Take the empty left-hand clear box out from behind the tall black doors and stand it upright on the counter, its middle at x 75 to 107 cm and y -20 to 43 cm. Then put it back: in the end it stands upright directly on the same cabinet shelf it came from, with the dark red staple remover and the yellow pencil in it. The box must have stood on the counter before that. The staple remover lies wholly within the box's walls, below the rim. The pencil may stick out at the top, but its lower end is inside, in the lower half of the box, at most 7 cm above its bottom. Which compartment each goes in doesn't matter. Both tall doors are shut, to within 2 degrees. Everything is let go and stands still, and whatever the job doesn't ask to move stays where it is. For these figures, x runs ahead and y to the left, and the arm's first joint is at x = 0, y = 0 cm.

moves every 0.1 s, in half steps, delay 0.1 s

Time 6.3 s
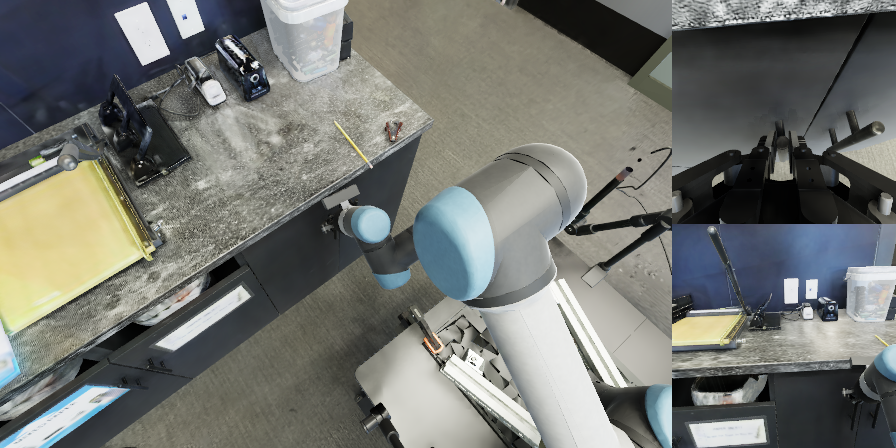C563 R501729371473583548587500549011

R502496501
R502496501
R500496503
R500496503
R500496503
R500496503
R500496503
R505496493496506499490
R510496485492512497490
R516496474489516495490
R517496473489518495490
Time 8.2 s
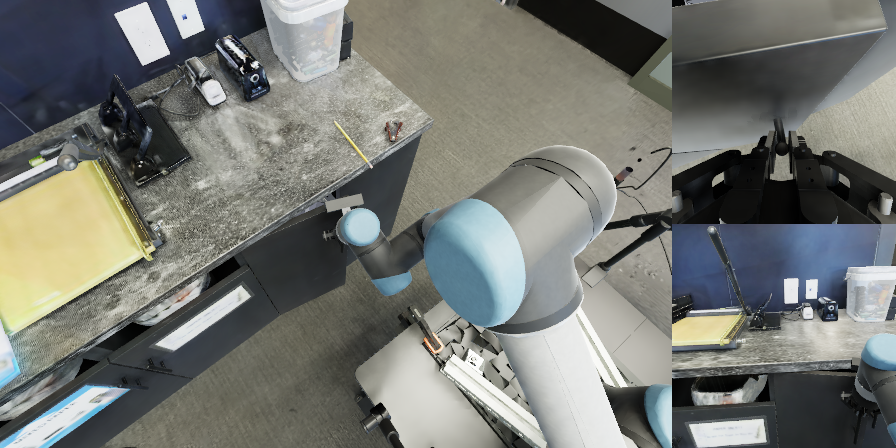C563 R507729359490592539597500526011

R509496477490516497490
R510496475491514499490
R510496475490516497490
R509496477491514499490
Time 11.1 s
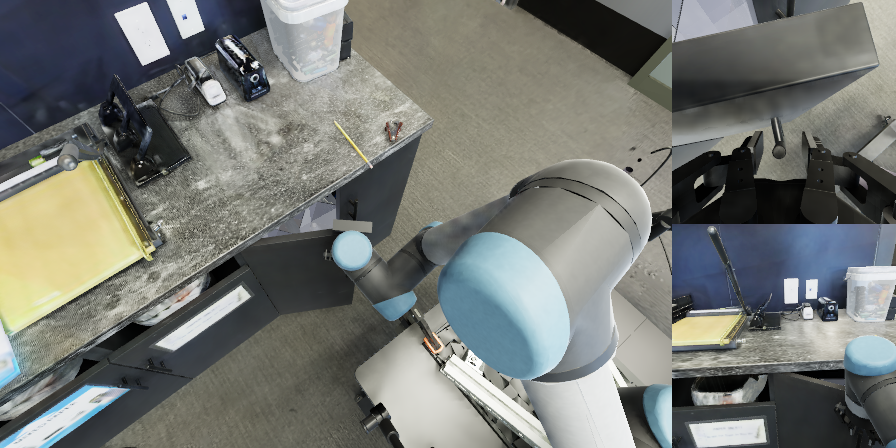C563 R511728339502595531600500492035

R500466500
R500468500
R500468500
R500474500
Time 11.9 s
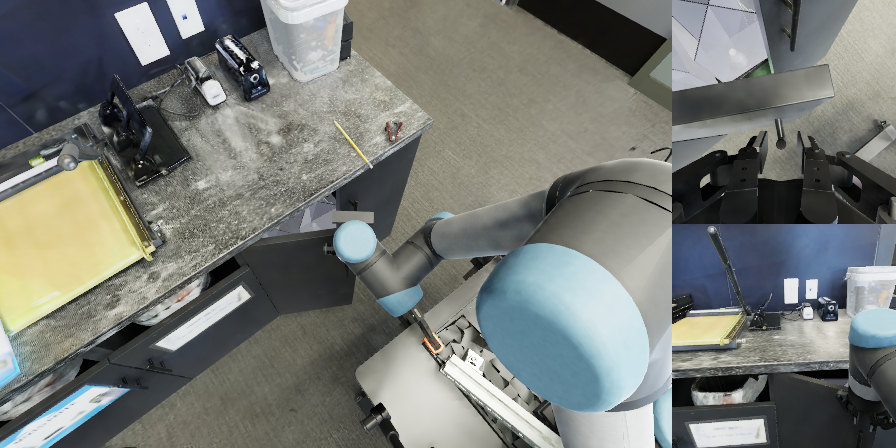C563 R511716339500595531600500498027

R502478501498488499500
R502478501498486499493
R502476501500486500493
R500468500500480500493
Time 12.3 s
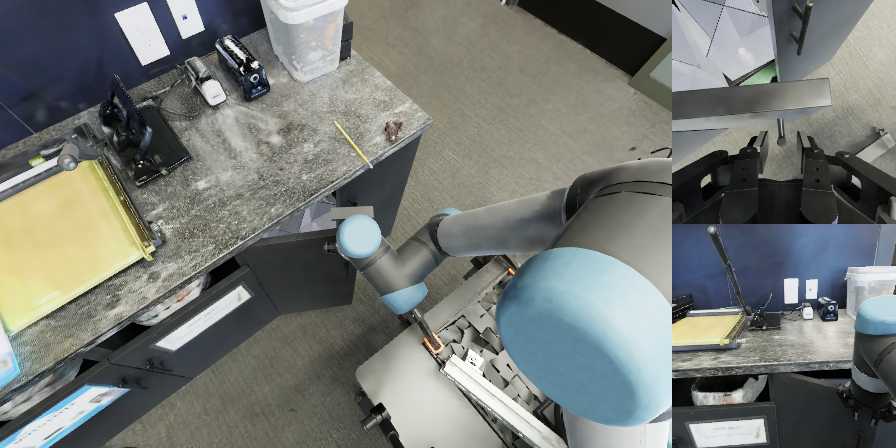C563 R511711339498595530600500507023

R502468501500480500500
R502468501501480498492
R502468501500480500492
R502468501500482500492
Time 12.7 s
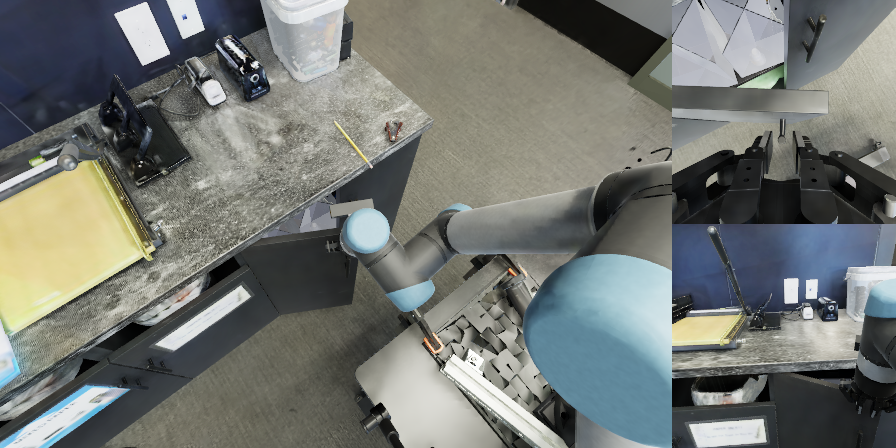C563 R511705339494595530598500520016

R502468501498480499500
R502468501500482500492
R500468500500480500492
R502468501500480500493
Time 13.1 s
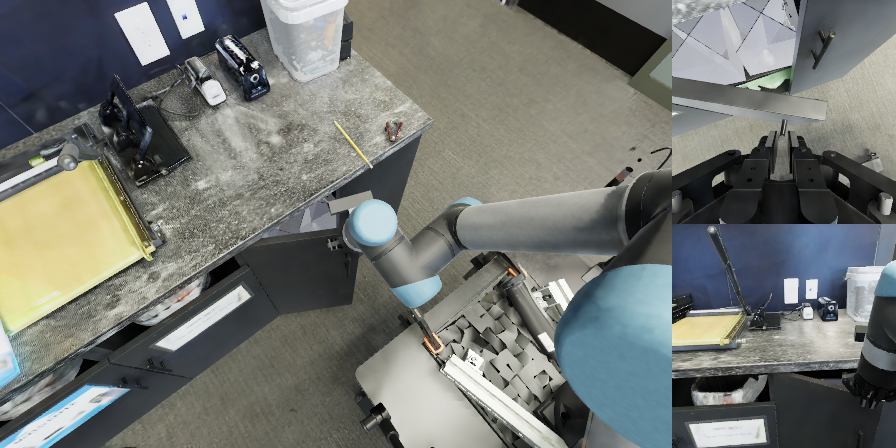C563 R511699339490595529595500531008

R502468501498480499500
R502480501498488499500
R502492501
hold
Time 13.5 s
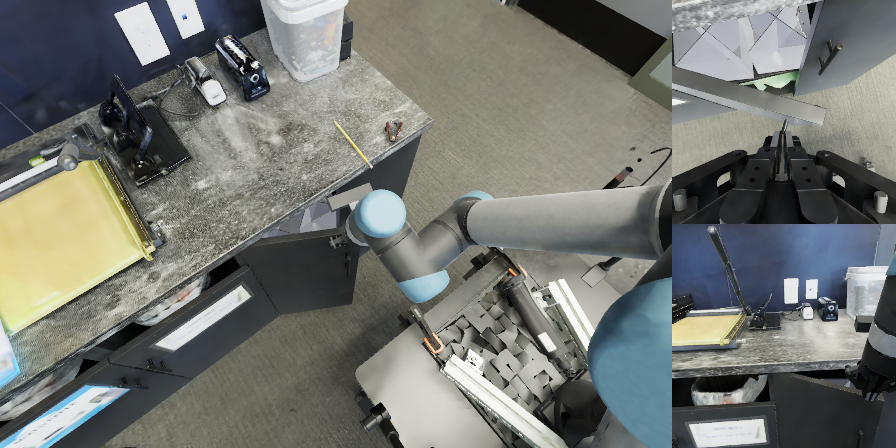C563 R511694339487595528591500541004

hold
R495502511
R489502522
R485504531
R488504528
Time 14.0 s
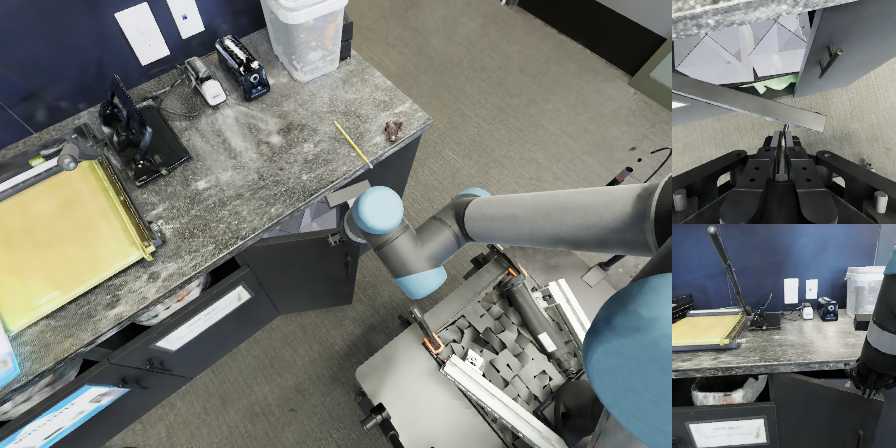C563 R509694342487595528591500541004

R488506528500500500490
R488506528
R486508530
R489508526
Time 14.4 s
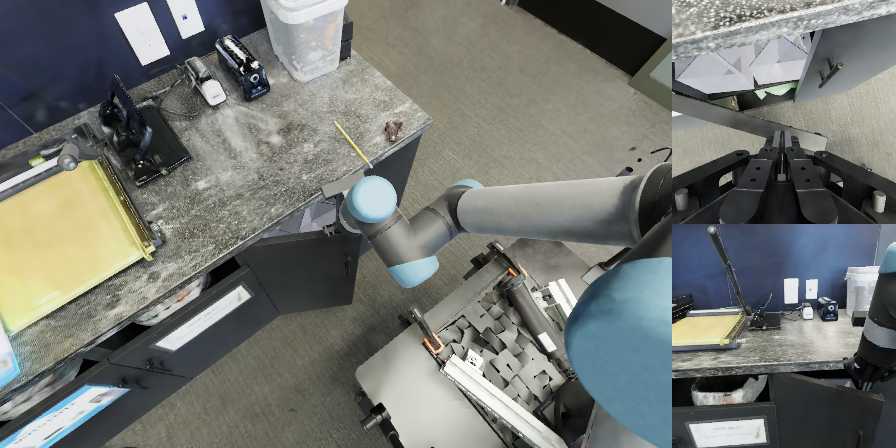C563 R507694347487595529591500541001

R489508526
R488510528
R486510530
R489510526
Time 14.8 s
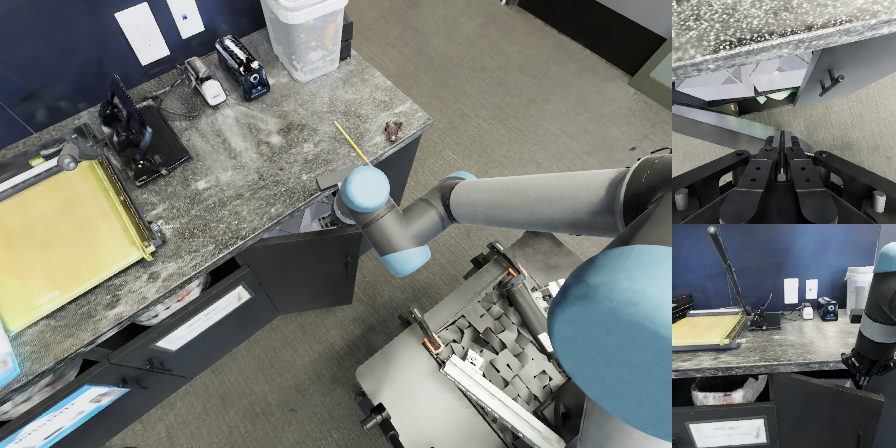C563 R504694352487595529591500541001

R489510526
R488512528
R486514530
R491512523
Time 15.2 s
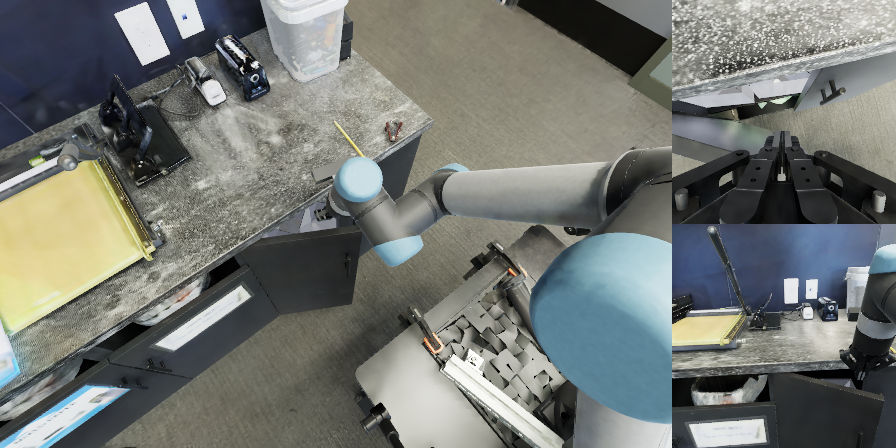C563 R502695357487595529591500541001

R493522517
R494530513
R491538513
R494536508
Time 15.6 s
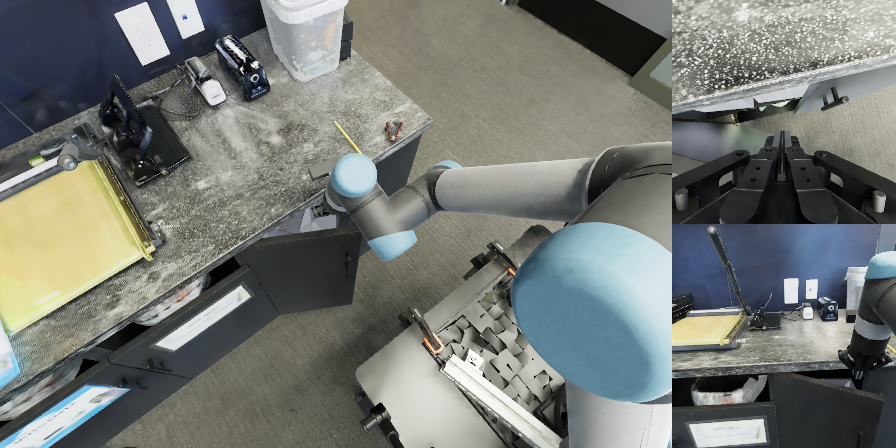C563 R500697360487595529591500541001

R495538504
R496540502
R496538502
R493526490
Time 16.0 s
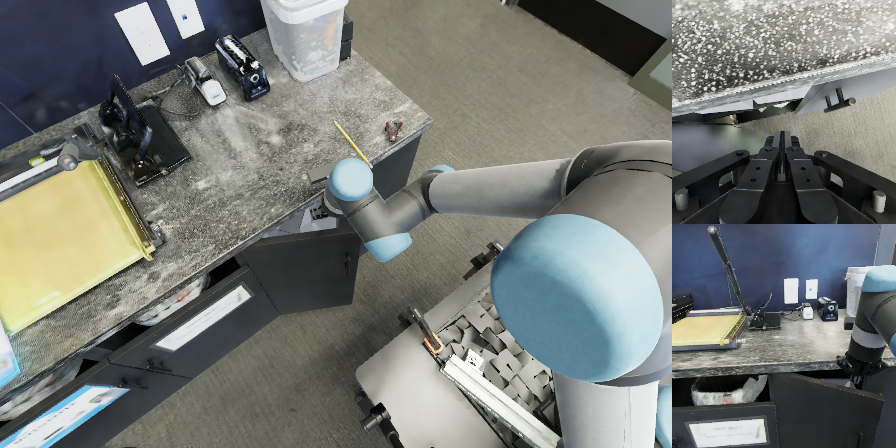C563 R499703361487595528591500541001

R490516476
R487510466
R487508466
R486506468
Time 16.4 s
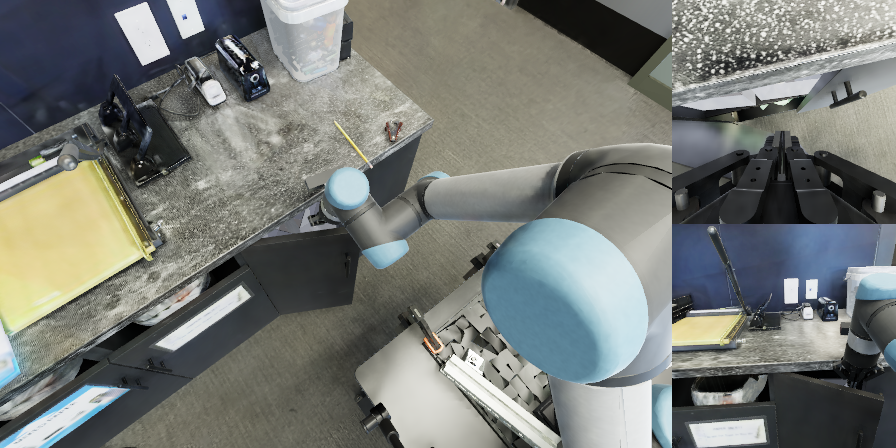C563 R498705357487595528591500541001

R486504468
R489504475
R487502474
R486500471
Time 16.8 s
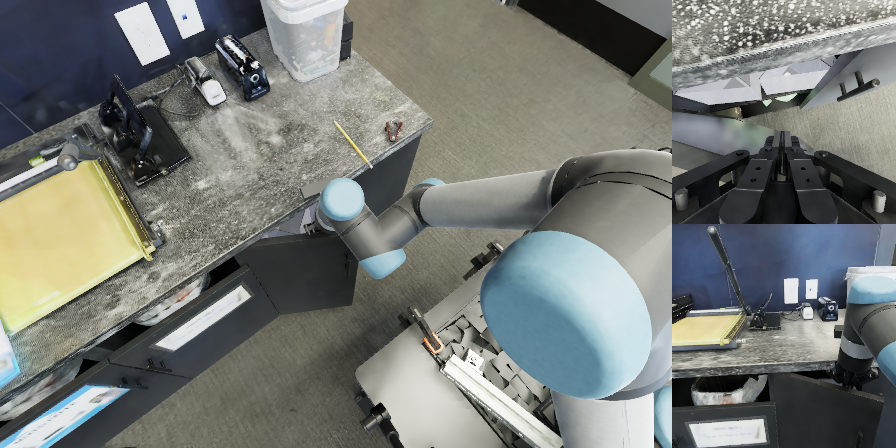C563 R495706353487595528591500541001

R486500465
R487500466
R486502468
R487502466
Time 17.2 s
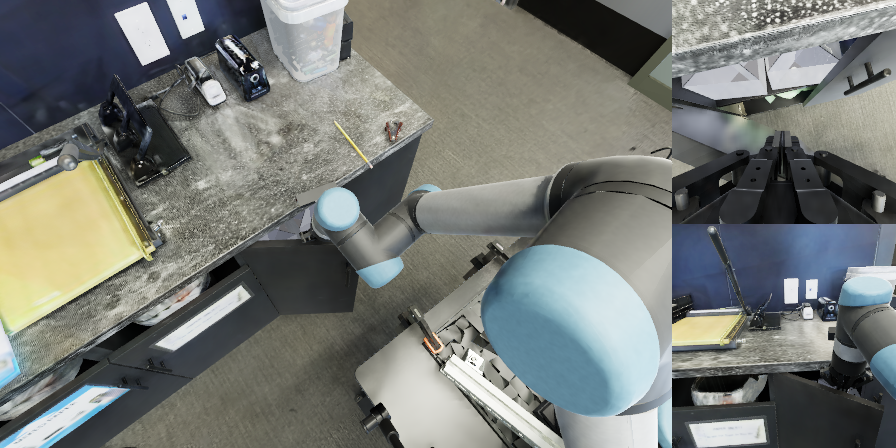C563 R493706347487595528591500541001

R486500465
R488500472
R487500474
R488500472
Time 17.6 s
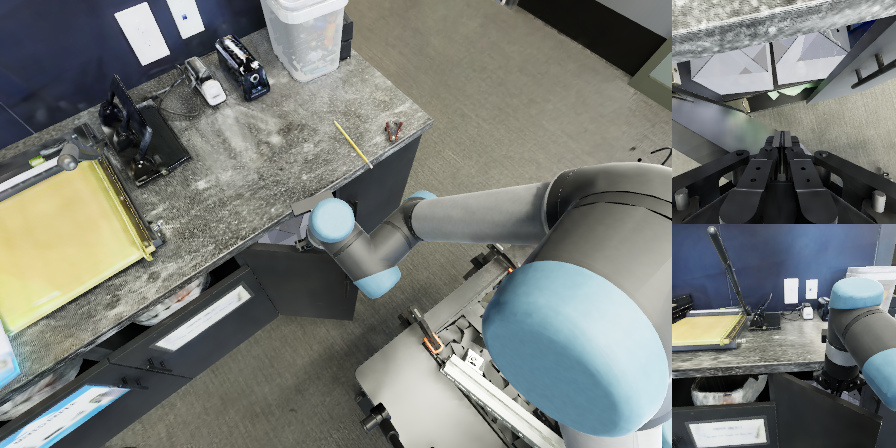C563 R491706342487595528591500541001

R487500466
R486500465
R486502465
R486500465
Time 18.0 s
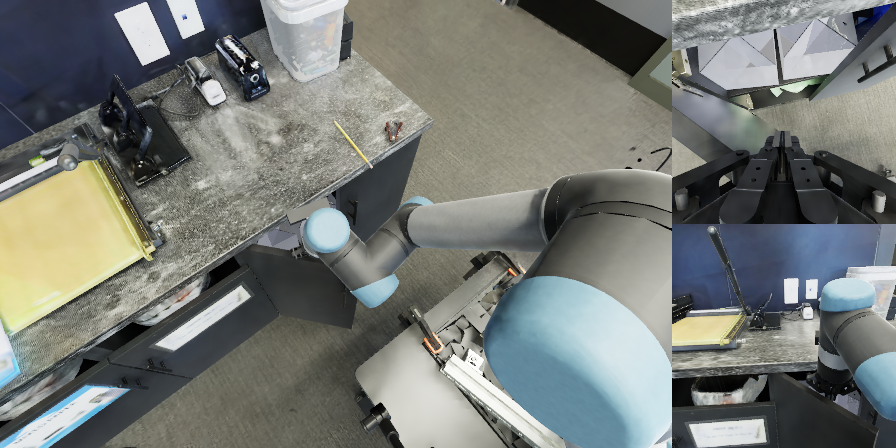C563 R489706337487595528591500541001

R487500466500498500499
R488500472
R487502474502496501499
R485500472
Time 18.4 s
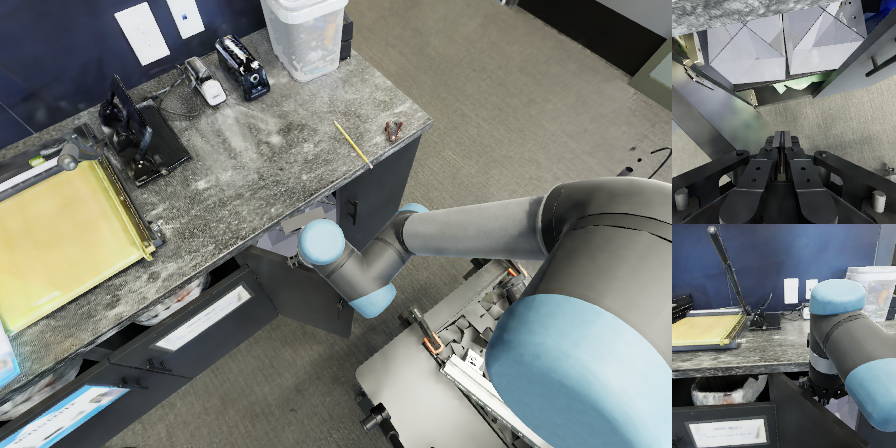C563 R486706332487595528591500542001

R484502467502496501499
R484502467
R484502467501496498499
R484502467501496498499
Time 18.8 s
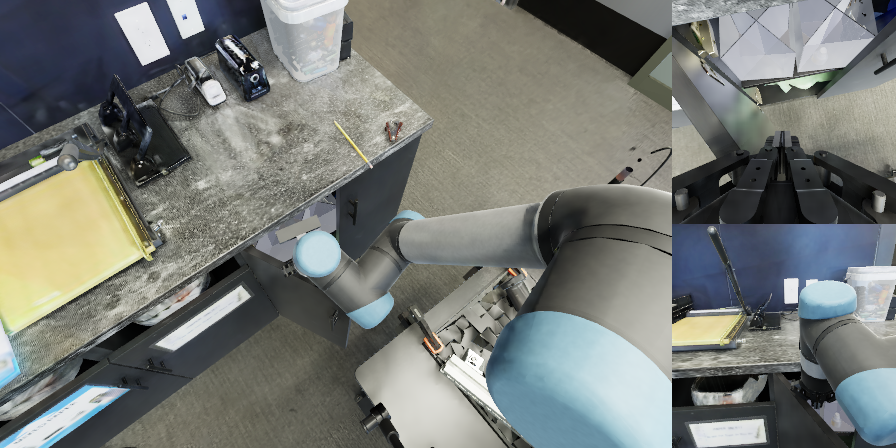C563 R484706327486595529590500543001

R484502467
R487502474502498501499
R487502474502496501499
R485502472
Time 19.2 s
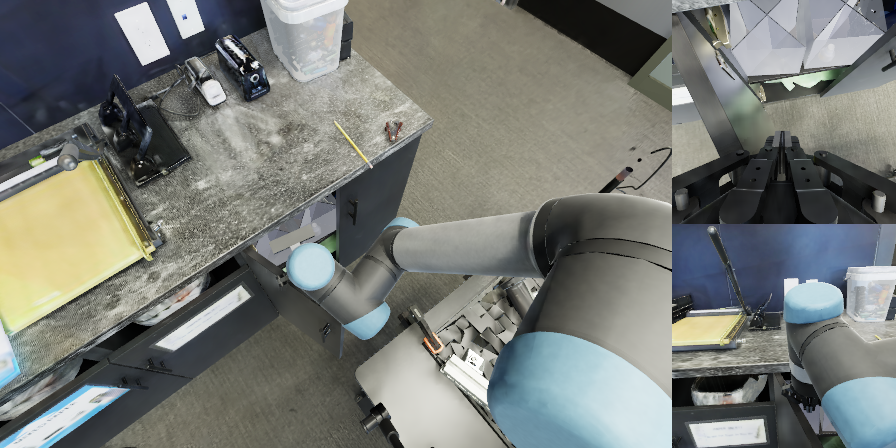C563 R481706322485594529589500545001

R483504468502494501499
R483504466502494501499
R484504467502492501499
R484506467502494501499
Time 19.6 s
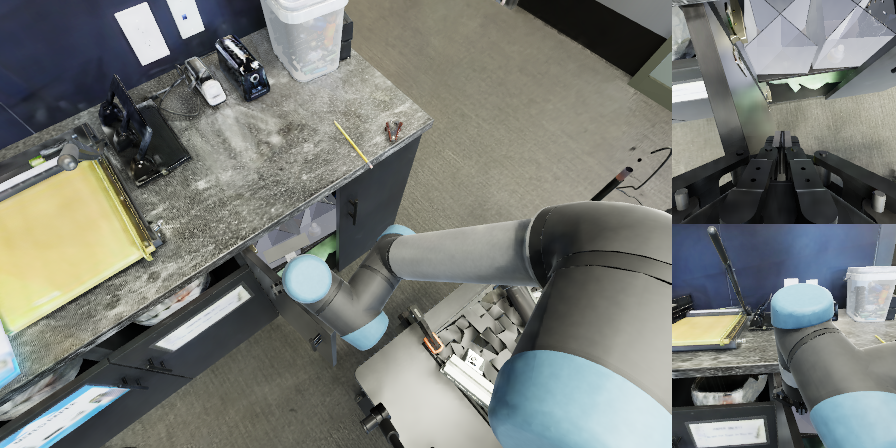C563 R478705317483594530588500548001

R483506468503494500499
R487508474
R488508472501494498514
R488508472502494501505
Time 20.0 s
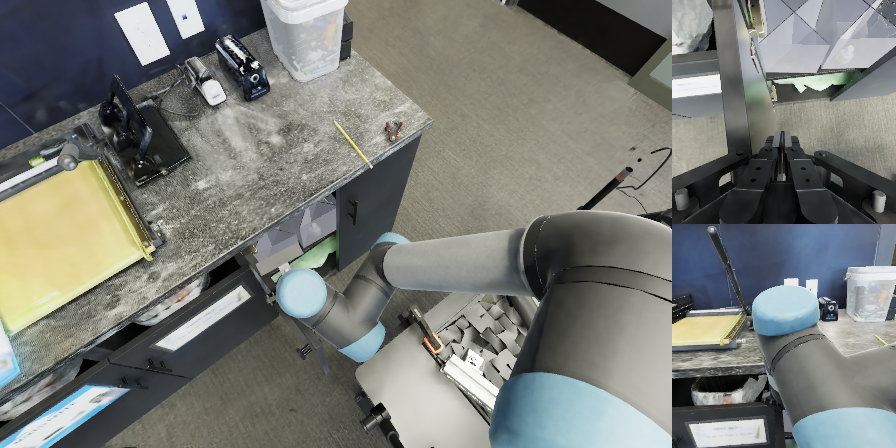C563 R475705313482593531586500551001

R484506467503492502505
R484508467503492502493
R486508468503490500500
R492510477503494500500
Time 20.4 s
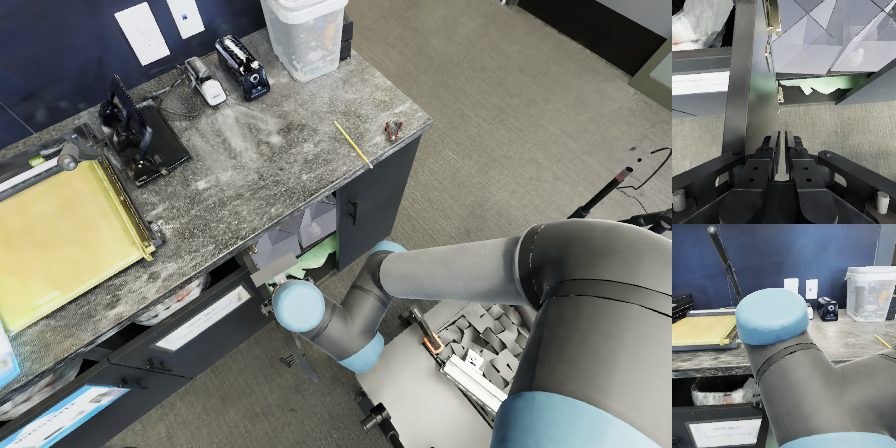C563 R472705308478592532584500555006

R502508494503496500534
R510506507503496502534
R514504515503496502534
R512504514503496502522
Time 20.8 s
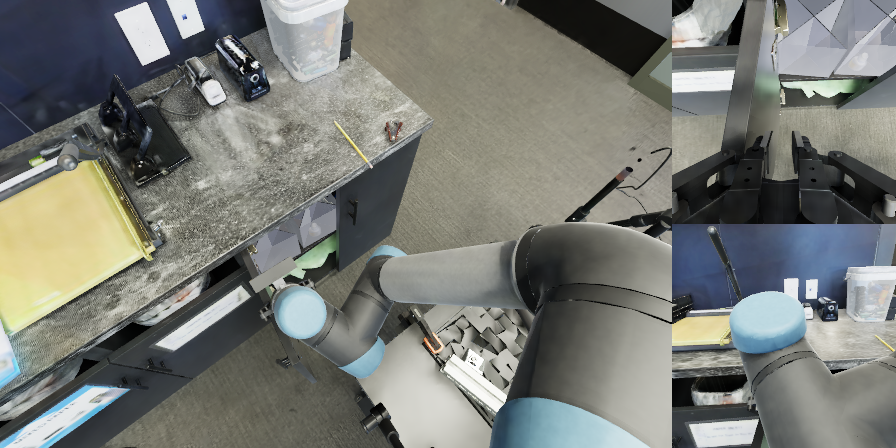C563 R472705307477591533582500557024

R512502514502498501510
R511502513502498501500
R511502513502498501500
R507500510
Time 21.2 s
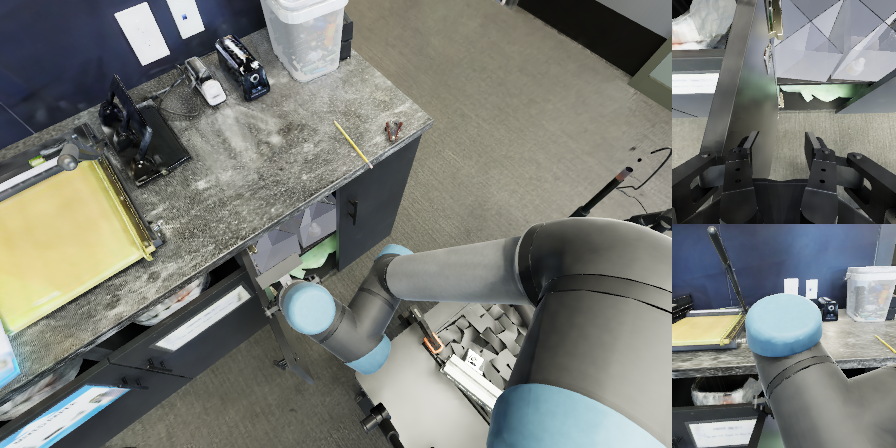C563 R474705310475590534581500559040

R507502510502498501500
R506500509502498501500
R506500509
R507502507502498501500
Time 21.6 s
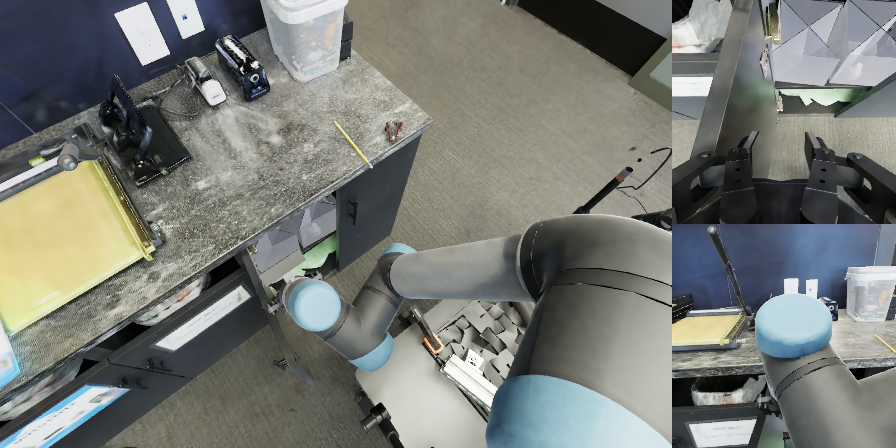C563 R475704312474590535580500560040

R507502507
R505500506
R507502505502500501500
R505502503
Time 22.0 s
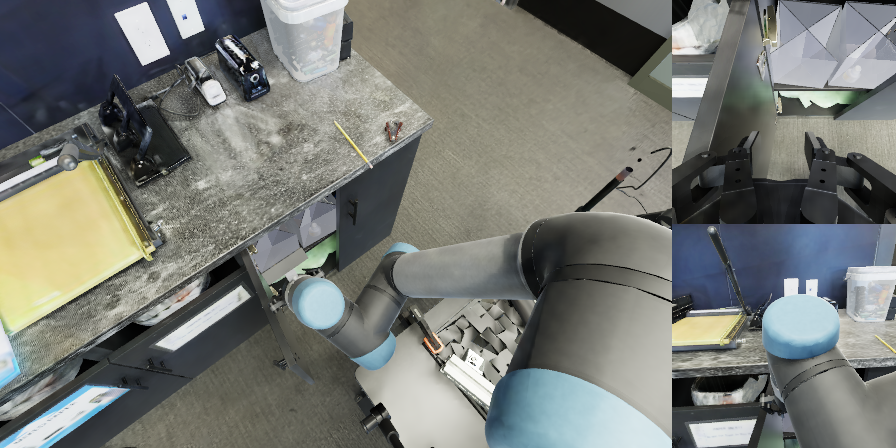C563 R476704313473589536580500560040

R507502505
R504502505
R505502506501498498500
R504502505
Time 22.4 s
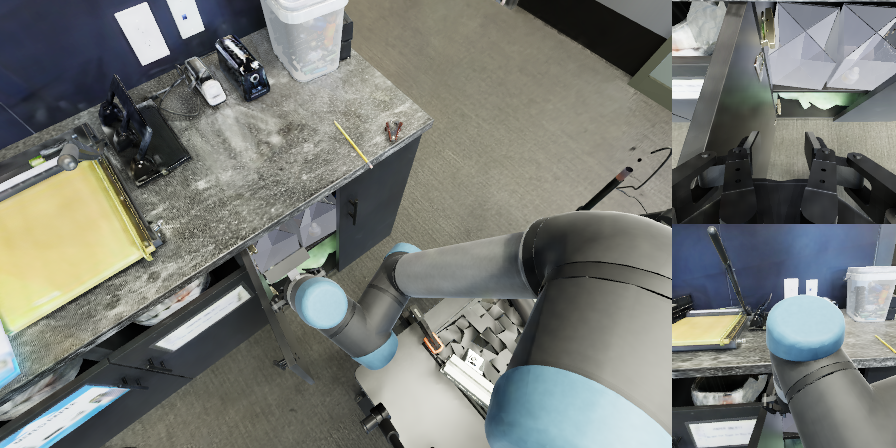C563 R477704313472589536580500560040

R505502506
R505502506502500501500
R505502506
R504500505
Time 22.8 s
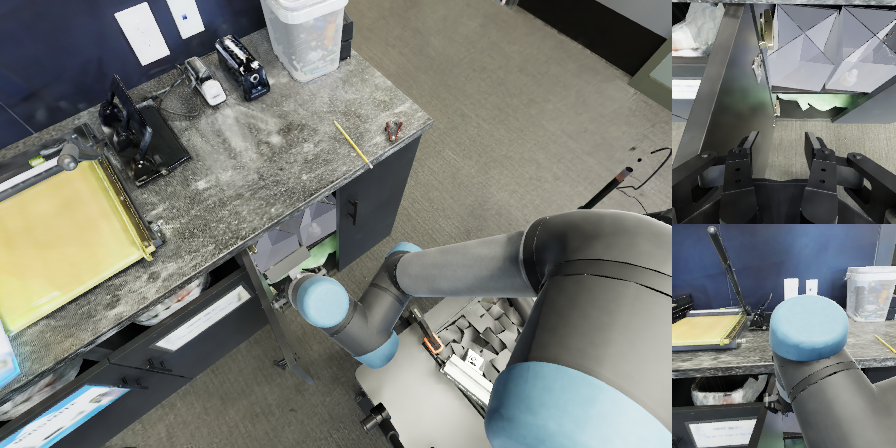C563 R477704314472588537579500561040

R505504503
R503504502
hold
hold
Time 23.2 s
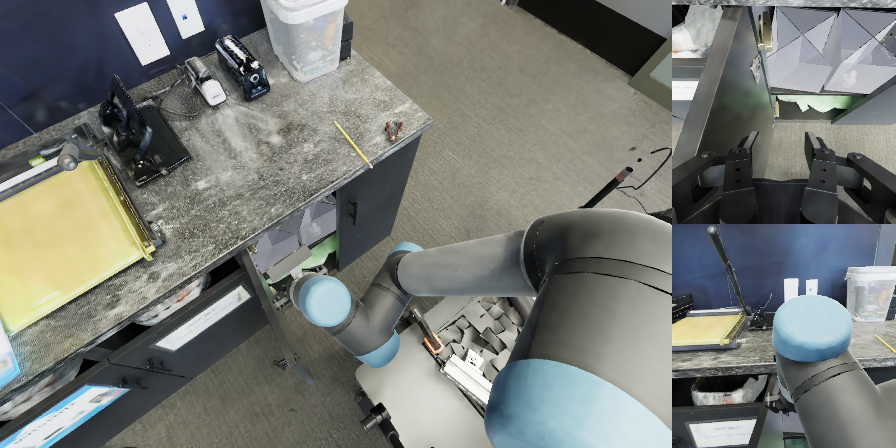C563 R477704315471588537579500561040

hold
R494508508502498501500
R478520534505498506500
R456538569511496515500
R441558603517496522500
R439576624523496526500
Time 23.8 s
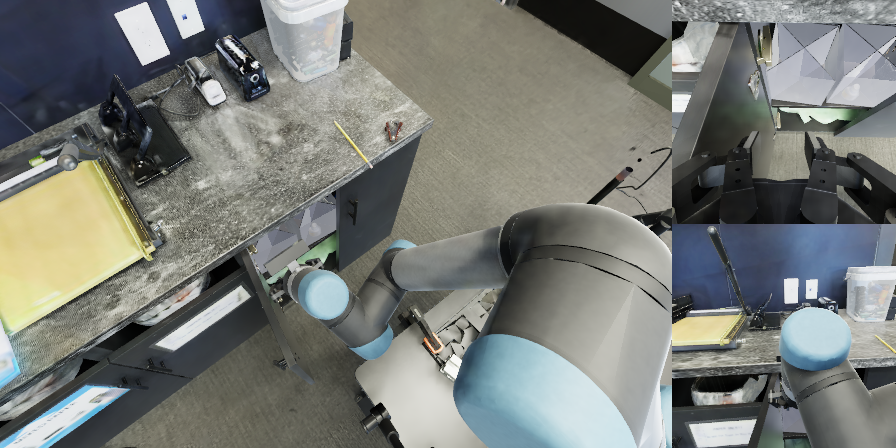C563 R472708323466585541578502562040

R448590635527496527500
R465600632530496526500
R485604622531494525500
R504600601531496522500
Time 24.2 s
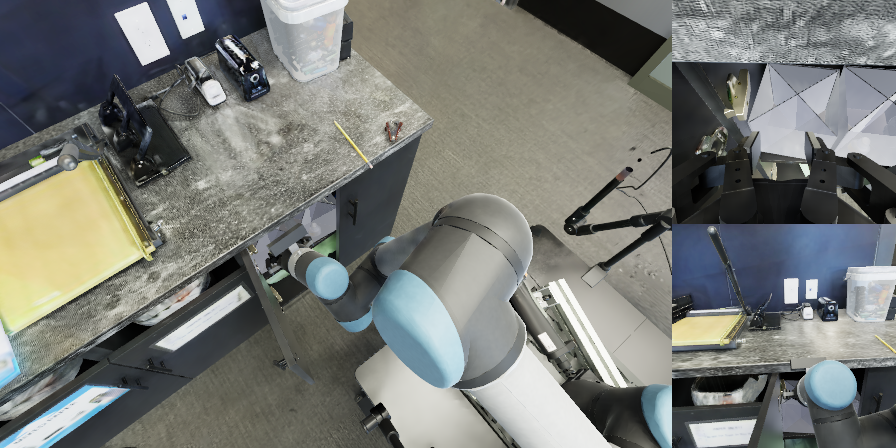C563 R464723346451569553576504565040

R518588579529496518500
R521570554524498515500
R518548530516498509500
R509524511508500503500
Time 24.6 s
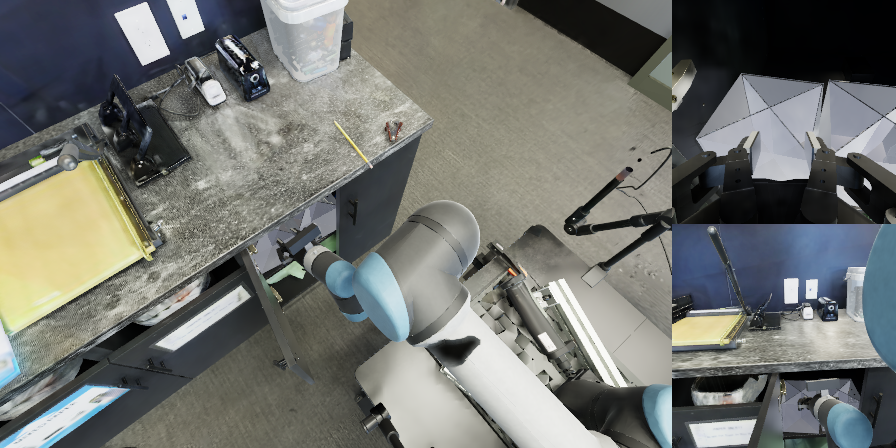C563 R466737360443553563574501567040

R504510501
R501504498
R500504500
R500504497
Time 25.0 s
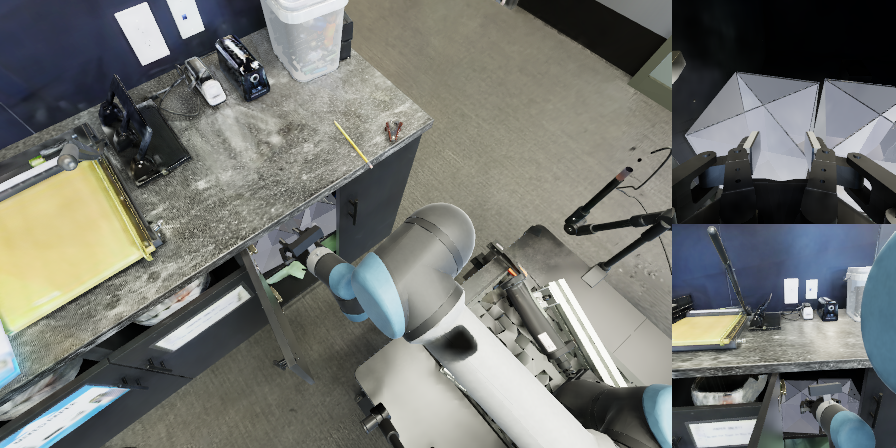C563 R467739361443551564574500567040

R500504497
R501504498
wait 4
R496502502498496499500
R487508508498486499500
R477514518497472498500
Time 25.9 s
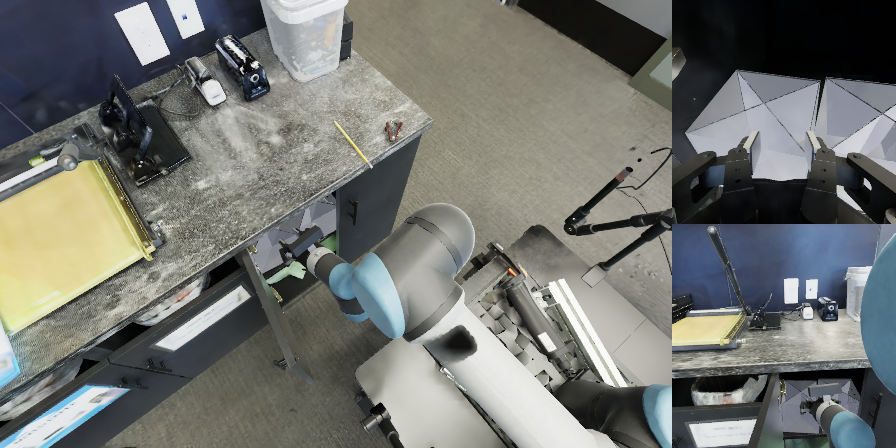C563 R466740361442552563573500568040

R470514528498460499500
R471512531498452499500
R475508529500448503500
R483500527503450507500
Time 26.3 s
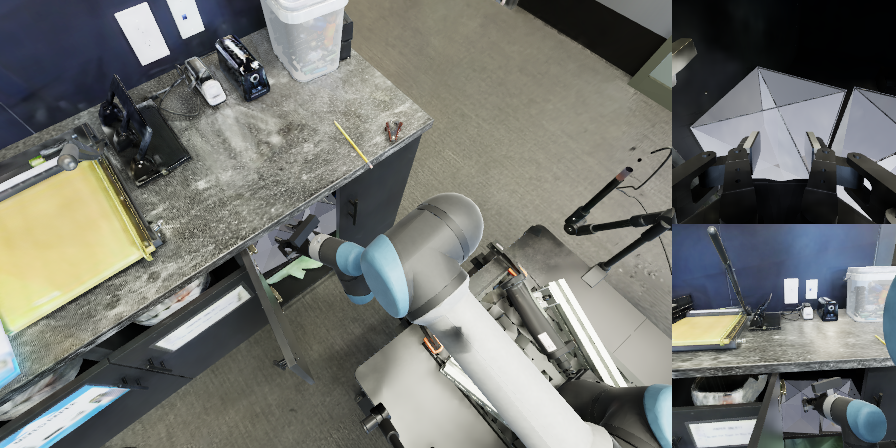C563 R461742365428553546554500584040

R491494523504454508500
R499490519504464508500
R502492511504476505500
R503496507500490503500
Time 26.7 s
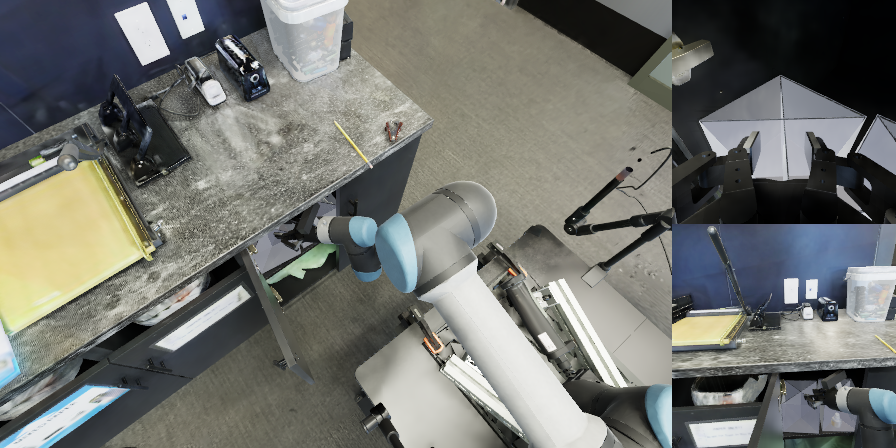C563 R460741369416549526529500596040

hold
hold
hold
hold
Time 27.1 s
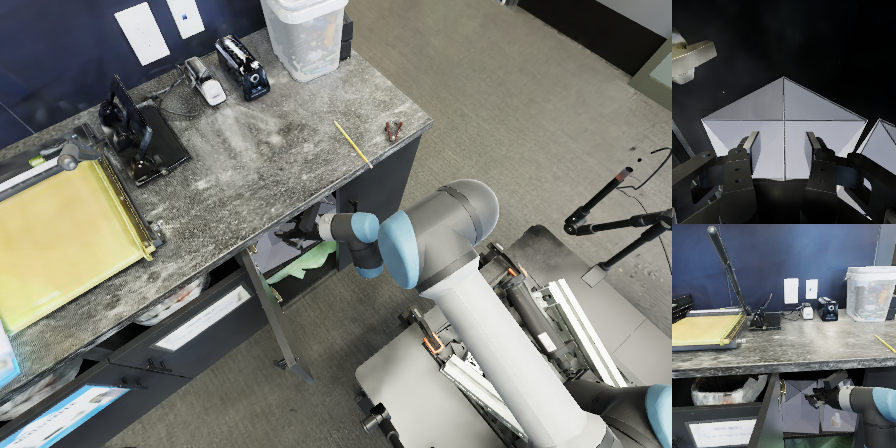C563 R460741369415548523527500596040

R495508504500500500487
R489516505500500500487
R487520505500500497488
R490516500
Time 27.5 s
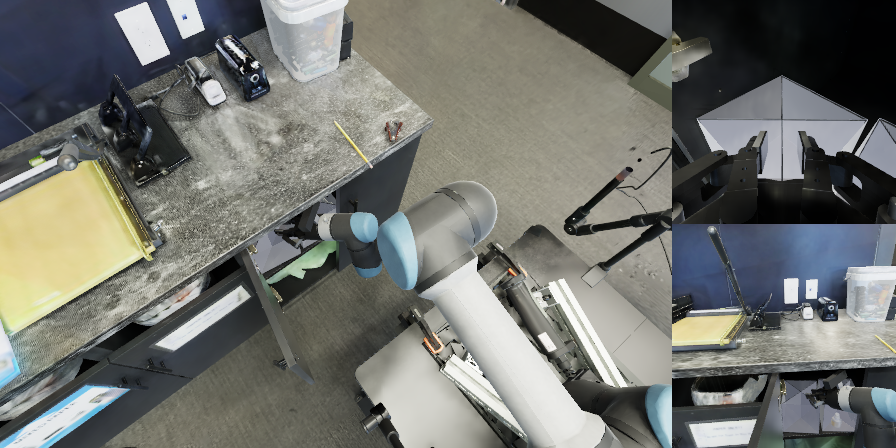C563 R459742370415548523527500596027

R491514499500500497492
R491516499500500500492
R488516499500500500492
R490514497
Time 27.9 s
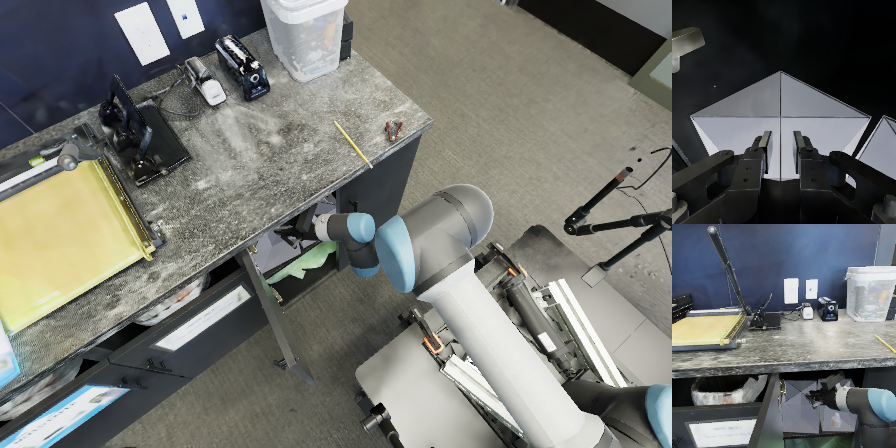C563 R457745371416549524527500596019

R492512497
R493512495
R495510497
R495510497
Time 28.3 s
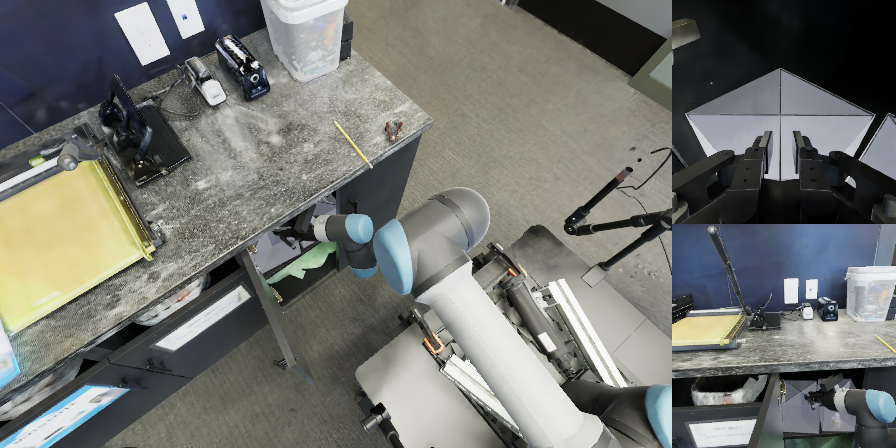C563 R456747371416549524527500596019

R495510497
R495510497
R495508497498500499492
R495504497498500499492
